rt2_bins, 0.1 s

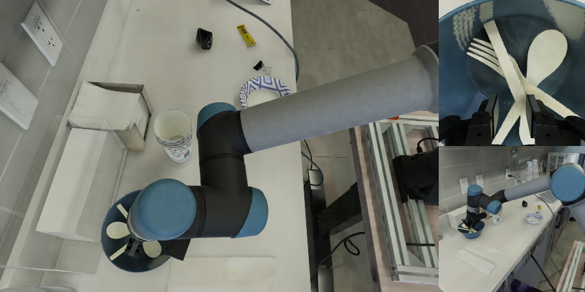R 768 216 64, 36 -9 -93, 25 97 0, 26. Camera 591 331 685, 3 -46 -89, -100 -7 0

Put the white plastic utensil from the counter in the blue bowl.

0 120 128 144 128 129 116 177
